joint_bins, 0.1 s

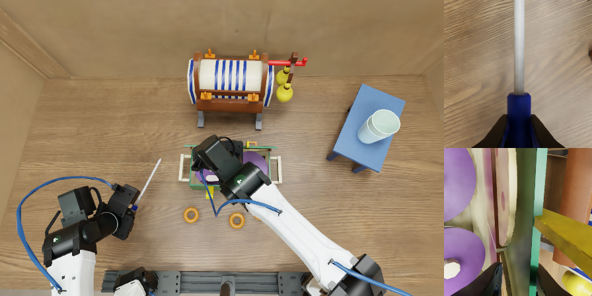R joints 42 100 85 -42 25 -55, 377 -3 204, 65 1 -76, 76 -1 65, 23. L joints 24 60 47 -62 14 44, 201 289 142, 31 -13 -94, -38 -92 1, 15. Camera 148 -5 869, 33 3 -94, 0 -100 -3

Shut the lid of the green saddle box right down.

133 123 117 134 133 129 53 128 128 128 128 128 128 0
